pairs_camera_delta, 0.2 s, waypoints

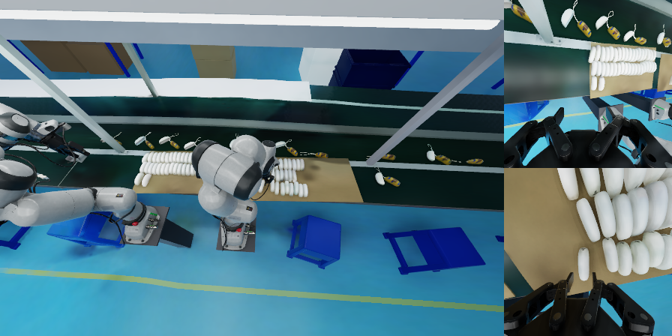R 67 101 1126, -6 65 76, 95 26 -15, 45. L -955 -66 948, 31 50 81, 95 -11 -29, 90. Camera 1084, 0 -51 -86

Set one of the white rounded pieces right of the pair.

R: position x=+0 y=+7 z=+7 rotation rx=-0.2 ry=-0.1 rz=+0.0 grip=+1 | L: position x=+0 y=+0 z=+0
